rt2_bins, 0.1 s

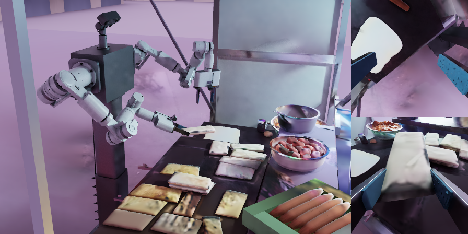R 390 127 73, 78 43 -45, 49 -87 1, 60. L 409 424 158, -7 0 -100, -65 -75 5, 94. Camera 990 -1678 847, -32 88 -34, 94 34 0

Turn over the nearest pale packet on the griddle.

0 130 129 133 130 126 128 124 128 128 128 128 128 128 0
